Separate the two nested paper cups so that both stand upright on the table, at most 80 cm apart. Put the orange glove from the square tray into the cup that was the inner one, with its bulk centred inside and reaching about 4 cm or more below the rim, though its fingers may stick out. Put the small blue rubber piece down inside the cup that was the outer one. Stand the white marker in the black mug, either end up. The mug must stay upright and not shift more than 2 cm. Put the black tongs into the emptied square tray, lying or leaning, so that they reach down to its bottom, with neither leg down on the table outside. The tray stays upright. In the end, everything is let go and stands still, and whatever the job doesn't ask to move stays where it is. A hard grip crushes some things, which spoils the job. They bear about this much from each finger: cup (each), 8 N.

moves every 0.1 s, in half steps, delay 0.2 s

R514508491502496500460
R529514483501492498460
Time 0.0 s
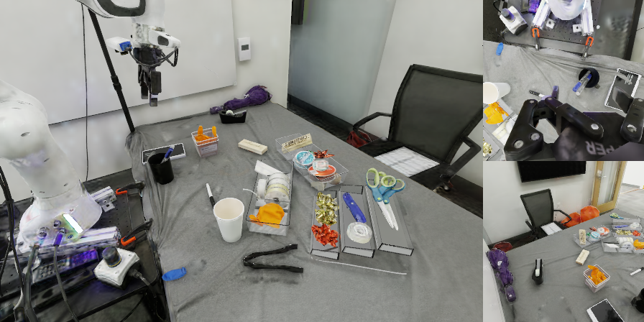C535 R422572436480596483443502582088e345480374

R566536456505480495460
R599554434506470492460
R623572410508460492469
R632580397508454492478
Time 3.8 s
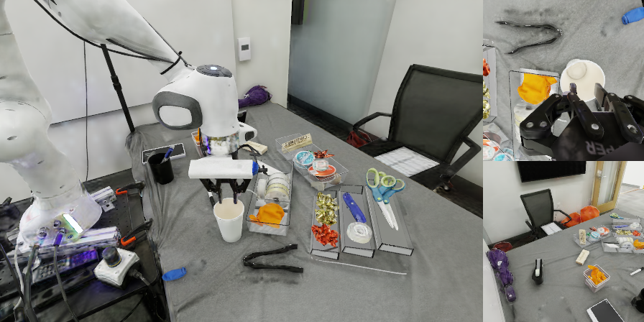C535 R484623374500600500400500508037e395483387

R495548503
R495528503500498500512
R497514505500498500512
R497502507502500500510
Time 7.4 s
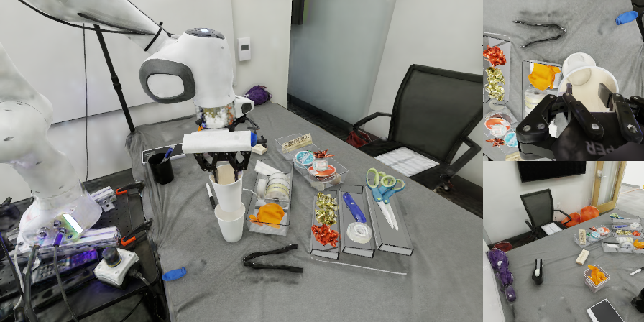C535 R485603376503600503400503506049e380479380

R490500494494504508500
R490500494494502508500
R495500495495502505500
R499498496
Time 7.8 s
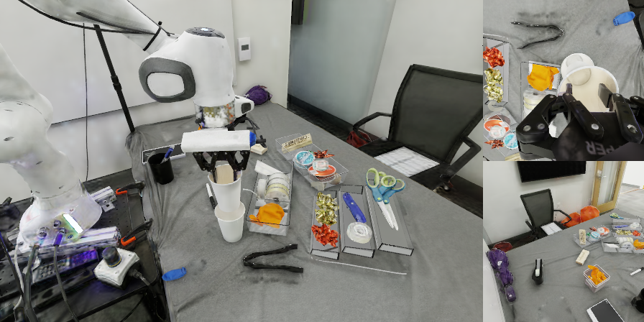C535 R484603375501600501400501507049e380479380

R501500496
hold
hold
hold
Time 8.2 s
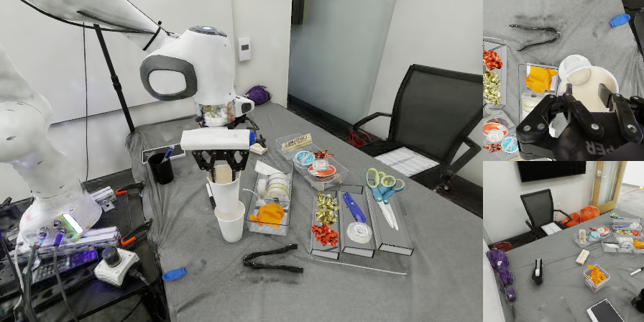C535 R483603375500600500400500508049e380479380

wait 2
R503490514500496500500
R504478526500492500500
R510472568500478500500
R512470606500464500500
R512494637502452500500
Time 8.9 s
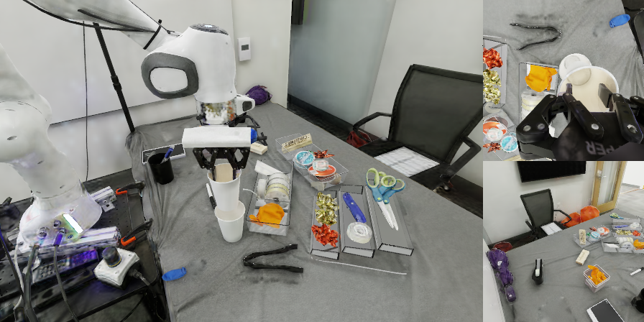C535 R484601377500600499400500505049e380479381

R511520652502444500500
R512552649502444501500
R518574646502444501500
R527584644504446499500
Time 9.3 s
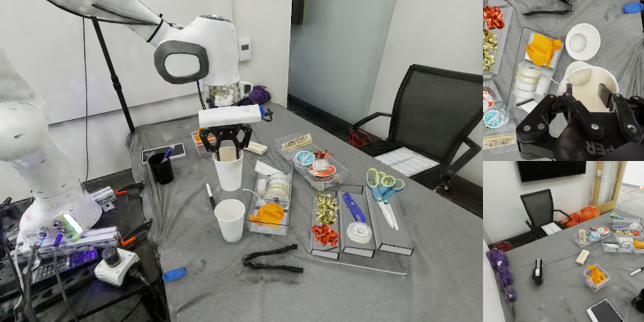C535 R485601399499600498402499480049e382479385

R534586646503448497500
R536578644505454497500
R536568644505458497500
R531562616505468497500
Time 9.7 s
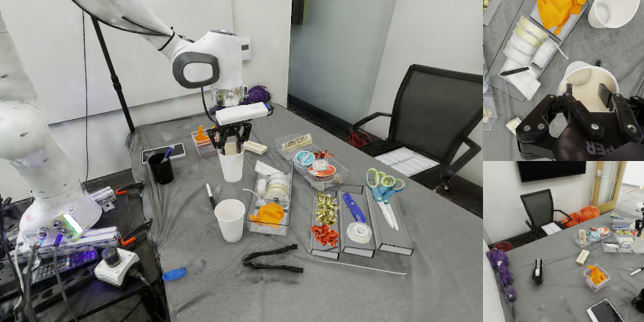C535 R486613423498600497412497453049e391483396

R529558590505476497500
R525562554508486498500
R521566528508492498500
R518562514508496498500
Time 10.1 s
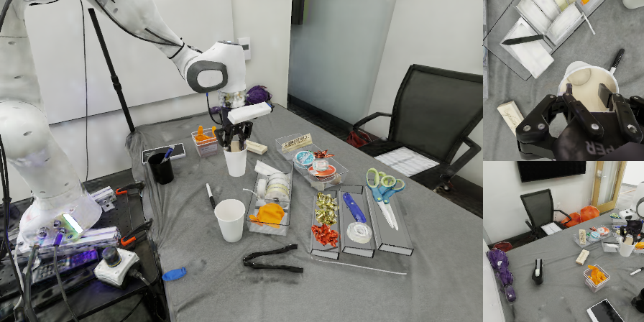C535 R488620436499600497418497443049e398487403

R514556509507498496500
R512546509507498496500
R511538510507498496500
R511532510507498496500
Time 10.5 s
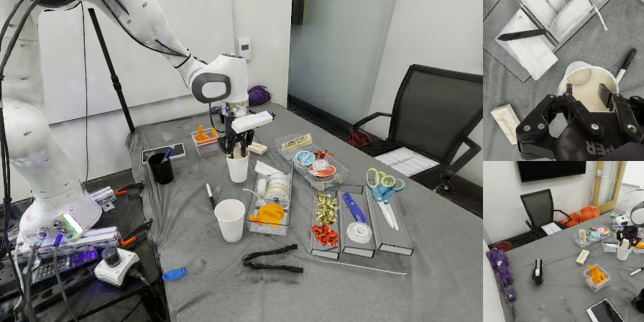C535 R489629436498600496419496442049e403491406

R511530510510500498500
R509528510510500498500
R510528508510500498500
R510522508507498496500
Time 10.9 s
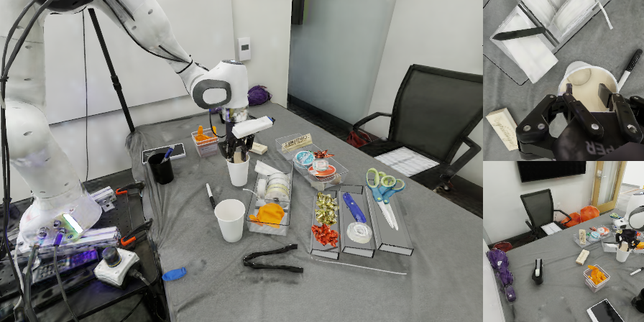C535 R489632436498600496418496442049e404493408

R510514508507498496500
R508508508509498496500
R508504508509498496500
R508504508509498496500
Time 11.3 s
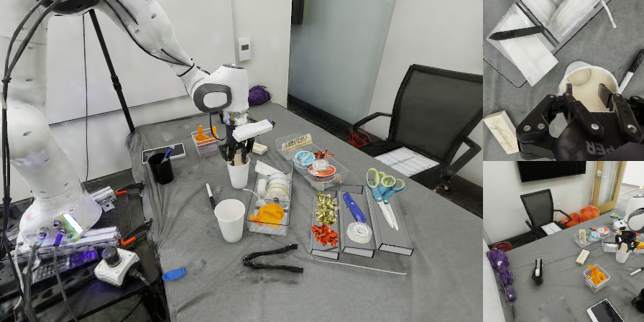C535 R489634436498600496418496442049e406494408

R508504508508500498500
R505504503506500499493
R502504501504500499493
R500502502502500500492
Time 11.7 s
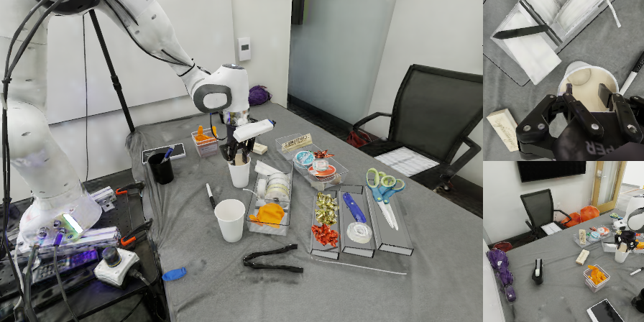C535 R490635437499600499419499442048e406494408

hold
R496500501500500500495
R500500500
R500500500
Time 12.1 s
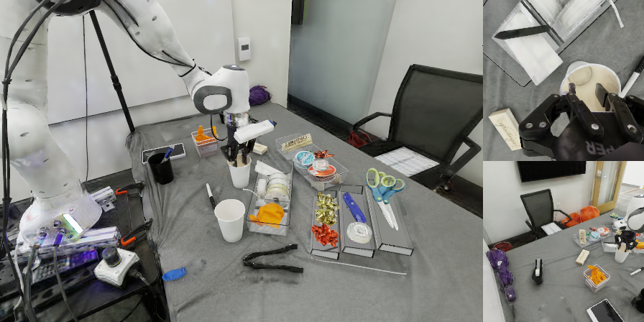C535 R491635437500600500419499442039e407494408

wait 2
R500482500
R500464500
R498434500
R496404499
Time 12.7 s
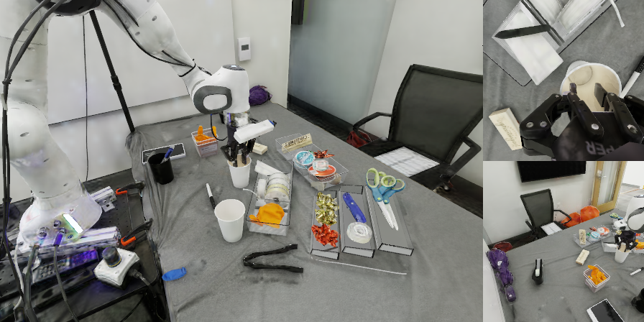C535 R491635438500600500419500442037e406493407

R474378496484506493500
R453360491470512486500
R422392490456522478500
R395428492448526471500
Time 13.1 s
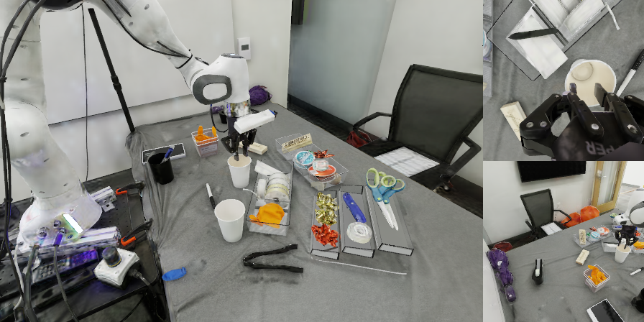C535 R492622439504600496418501442037e400489405

R378492487441530469500
R375538482437532468500
R382572478435534468500
R394590478433532468500
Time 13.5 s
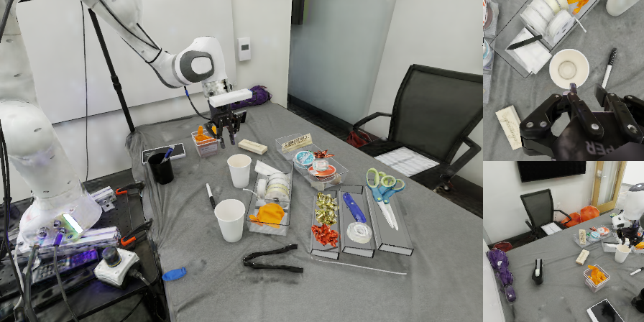C535 R476617441515594469412498452037e390485406

R422590481442528471500
R445584486450522473500
R479558489462516478500
R502534489471510482500
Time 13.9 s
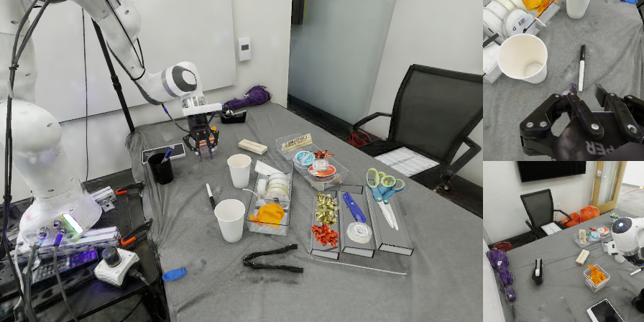C535 R457633439518580443406496465037e391490418

R519506492480506484500
R525488492486504485500
R525478494491504486500
R521474493491502488500
